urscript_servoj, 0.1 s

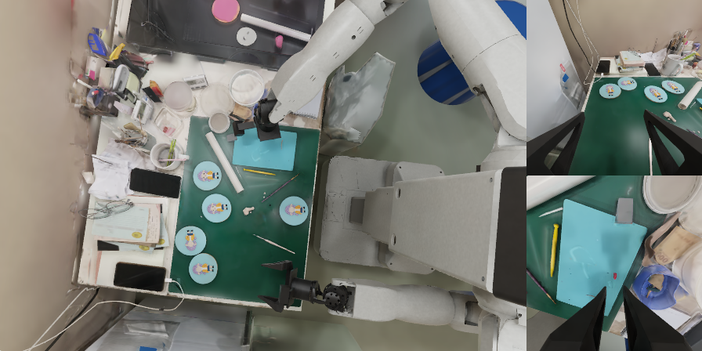R joints -62 -58 94 103 -121 -47 -44, 497 -226 56, 7 10 -99, 30 -95 -7, 26. L joints -31 3 2 -127 4 25 0, 452 232 152, 95 -2 -32, -2 -100 1, 89. Camera 483 -13 1214, 0 -6 -100, -99 -11 0
servoj([-1.0898, -1.0058, 1.6452, 1.8005, -2.1094, -0.8236, -0.7623]) # right
rq_move(183) # right
servoj([-0.5333, 0.0490, 0.0299, -2.2118, 0.0716, 0.4389, 0.0010]) # left
rq_move(2) # left

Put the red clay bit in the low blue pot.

servoj([-1.0882, -0.9912, 1.6455, 1.7797, -2.1826, -0.7857, -0.8026]) # right
rq_move(180) # right
